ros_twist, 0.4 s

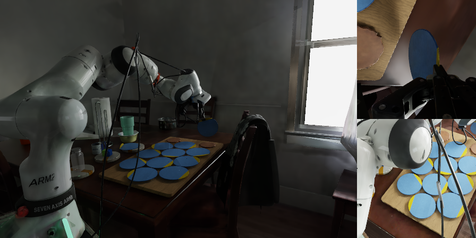R 874 173 157, 54 15 -83, 60 62 50, 2. Camera -123 -622 437, 69 69 -21, 70 -71 -4

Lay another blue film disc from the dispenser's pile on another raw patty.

twist: {linear: {x: -0.001, y: -0.075, z: -0.038}, angular: {x: 0.46, y: -0.01, z: -0.55}}
gripper: {position: 0.000}
